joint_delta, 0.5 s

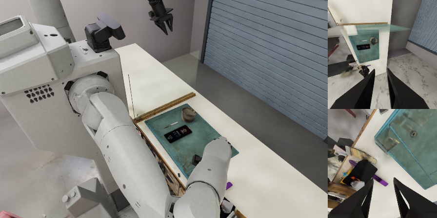R joints -56 -94 85 120 19 11 62, 355 -452 333, 1 1 -100, 75 66 1, 49. L joints 1 167 17 -117 -84 -11 -44, 479 92 801, 33 -24 -91, 94 -1 34, 29. Camera -111 -728 1214, 41 60 -68, 82 -57 0

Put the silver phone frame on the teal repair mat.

R548426479409452534440501 L500500500500500500500501
